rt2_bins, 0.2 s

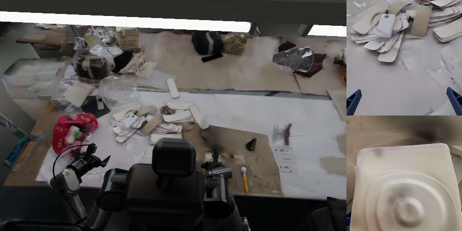R 288 -286 80, 54 -1 -84, -1 -100 0, 101. L 248 416 259, 77 -30 -57, -37 -93 -1, 101. Camera -192 -34 1362, 56 2 -83, 6 -100 1

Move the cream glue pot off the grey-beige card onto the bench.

0 129 128 130 128 127 128 0 128 128 128 128 128 128 0
